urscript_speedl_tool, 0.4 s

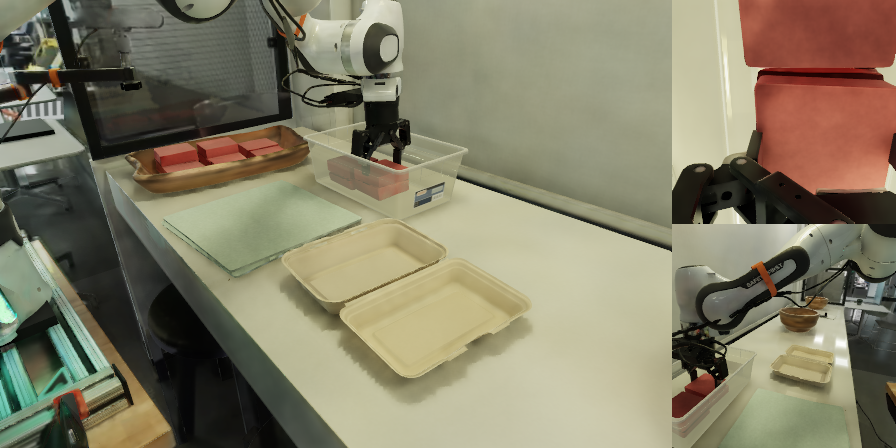R 87 359 975, 0 100 0, 81 0 59, 88. Camera 409, -2 45 89, 100 5 0

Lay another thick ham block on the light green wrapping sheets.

speedl(in_tool([0.000, -0.004, -0.089, 0.00, 0.00, 0.00]), a=5)
rq_move(0)
